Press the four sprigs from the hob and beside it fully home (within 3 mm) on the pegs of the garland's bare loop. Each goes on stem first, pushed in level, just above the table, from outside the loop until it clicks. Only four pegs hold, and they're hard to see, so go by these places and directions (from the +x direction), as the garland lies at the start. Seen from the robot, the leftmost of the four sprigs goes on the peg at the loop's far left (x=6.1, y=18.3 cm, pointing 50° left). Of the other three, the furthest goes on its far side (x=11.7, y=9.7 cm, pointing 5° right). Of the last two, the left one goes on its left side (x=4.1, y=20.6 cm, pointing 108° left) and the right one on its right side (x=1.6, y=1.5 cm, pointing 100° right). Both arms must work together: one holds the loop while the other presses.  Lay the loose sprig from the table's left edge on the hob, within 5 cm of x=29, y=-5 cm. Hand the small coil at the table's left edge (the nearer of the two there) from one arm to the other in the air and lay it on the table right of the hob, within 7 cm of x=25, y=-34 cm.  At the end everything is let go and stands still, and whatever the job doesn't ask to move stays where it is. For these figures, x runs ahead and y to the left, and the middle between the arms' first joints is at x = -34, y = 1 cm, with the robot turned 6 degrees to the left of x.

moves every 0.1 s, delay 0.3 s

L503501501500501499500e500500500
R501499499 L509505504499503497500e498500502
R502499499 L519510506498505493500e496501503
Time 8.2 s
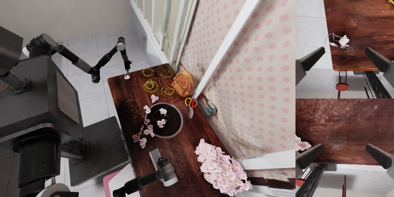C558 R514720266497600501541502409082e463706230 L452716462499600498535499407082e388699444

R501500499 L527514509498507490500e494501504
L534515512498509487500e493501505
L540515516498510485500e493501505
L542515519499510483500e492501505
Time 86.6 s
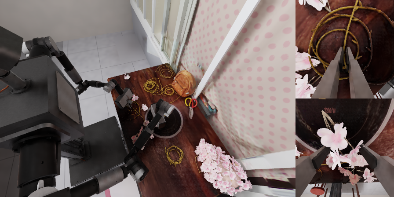C558 R515727337500600499540499408055e476691269 L465741377530594483452500412004e370712418

R438500476500468501490e470521480
R446499478500473501490e474517483
R459499482501479501490e479512486
R475499489501487500490e487508491
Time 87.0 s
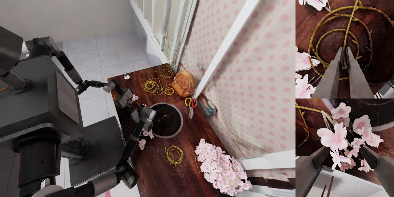C558 R488727328499600499580501440055e464702261 L465741377530594483452500412004e370712418

R491500496500496500490e495503497
R498500499
hold
hold
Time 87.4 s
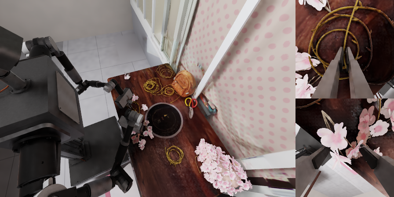C558 R473726322498600500593502463055e456706256 L465741377530594483452500412004e370712418

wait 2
R499505501
R498511502
R497513502
R497513501
R497513500
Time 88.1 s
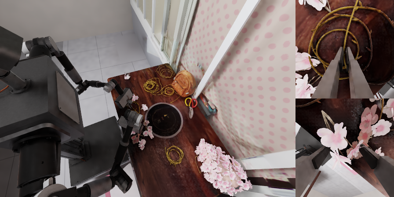C558 R473728322498600500593502464055e455707255 L465741377530594483452500412004e370712418

R497513500
R498513500
R499513500
R499513500
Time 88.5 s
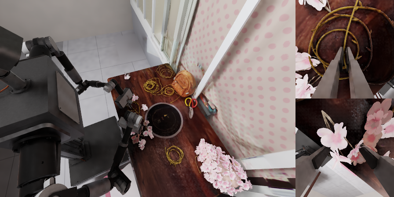C558 R471733323498600500593502463055e453708253 L465741377530594483452500412004e370712418

R499513500
R500508499
R500506501
R499507504
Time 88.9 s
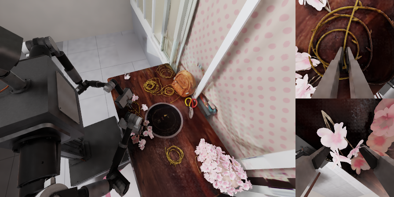C558 R471738323498600500593502463055e451709251 L465741377530594483452500412004e370712418

R499505503
R499501504
R499499506
R499499508
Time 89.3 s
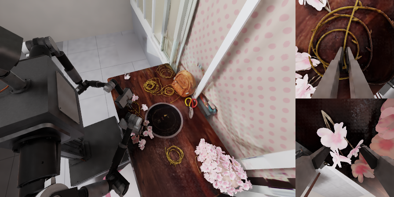C558 R471741324498600500593502463055e451710250 L465741377530594483452500412004e370712418

R499499507
R499499504
R500500504
R500500505
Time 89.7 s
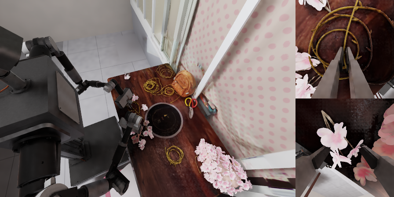C558 R470742326498600499593502464055e450709252 L465741377530594483452500412004e370712418

R499500505
R499499504
R499499504
R500500504
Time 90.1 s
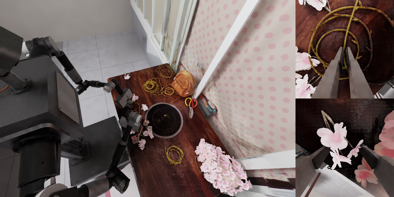C558 R470742328497600499593502463055e450709254 L466741377530594483452500412004e370712418

R500500503
R499499503
R500499503
R500500503
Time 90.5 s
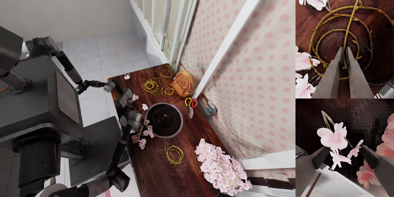C558 R470742329498600499593502463054e450709255 L466741378530594483452500412004e370712418

R499500503
R499500503
R500500503
R500499503
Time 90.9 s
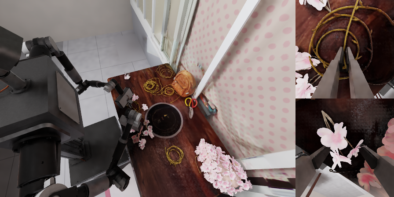C558 R470742330498600499593502463054e451708256 L466741378530594483452500412004e370712418

R500499503
R500500503
R499500503
R499500502
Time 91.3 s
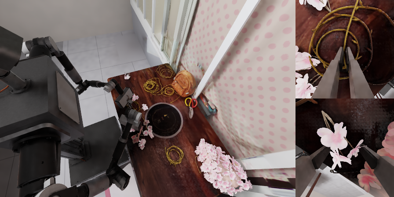C558 R470742331498600499593502463054e450708257 L466741378530594483452500412004e370712418

R500500501
hold
hold
hold
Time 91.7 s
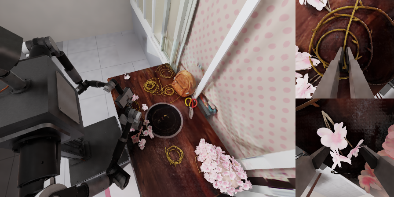C558 R470742332498600499593502463054e450708257 L466741378530594483452500412004e370712418

hold
R500500501500500499518
R500500501500500499518
R500500500500500500506
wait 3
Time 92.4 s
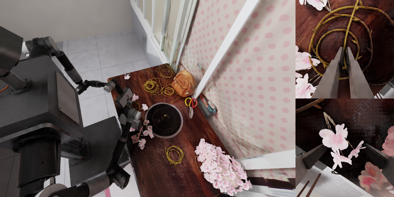C558 R470742333498600499593501463072e450708258 L466741378530594484452500412004e370712418

R500494499 L500500500500500500521
R500489498 L500500500501500500521
R500488499 L500494500500500500506
R500489500 L500489499
R500490501 L501486500
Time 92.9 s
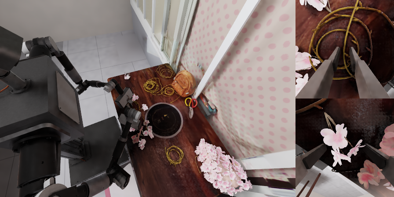C558 R470740332498600499593501464072e451708258 L466741378530594484452500412021e370712418

R501490501 L501486500
R501490501 L501486500501500499516
R500489500 L500487500501500499516
R500489500 L500487499500500500518
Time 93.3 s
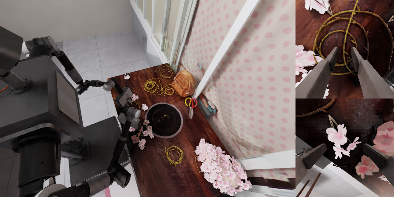C558 R470736332498600499593501464072e452707260 L465737378530594484452500412025e372712418

R500490501 L501486499500500500514
R500490501500500500507 L501486500500500500518
R500490500500500500507 L500486500500500500514
R501490501500500500506 L500486500500500500517
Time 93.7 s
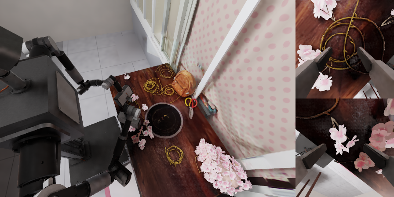C558 R470731332499600499593501464072e453706262 L465731378530594484452501412053e374711417

R501490501 L501486500500500500514
R500493501 L501492500
R500498500 L501498500
hold
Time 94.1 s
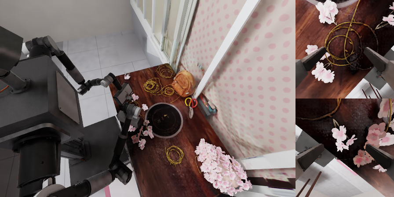C558 R470727332498600499593501464081e454705263 L465726378530594484452501412080e378710416

hold
L499501502500498500500e498501501
L499502509500494501500e498501503
L499505518500490502500e498500507
L499506527500485503500e498500511
